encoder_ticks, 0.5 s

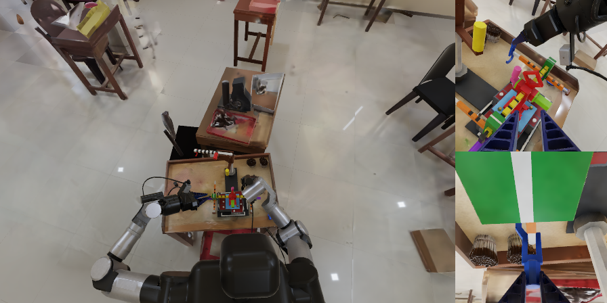R joints -49 -18 24 -90 -12 89 131, 539 -114 154, 48 -3 -88, 6 100 0, 14. L joints -20 74 -19 -110 127 42 132, 400 130 283, 35 -86 -38, -80 -48 36, 22. Camera 51 19 1338, 50 -1 -87, -4 -100 -2
1495,1841,2316,1020,1908,3064,3534,14,1819,2888,1834,800,3494,2523,3551,22

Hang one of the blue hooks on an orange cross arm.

1504,1814,2350,982,1889,3074,3572,0,1819,2888,1834,800,3494,2523,3551,23
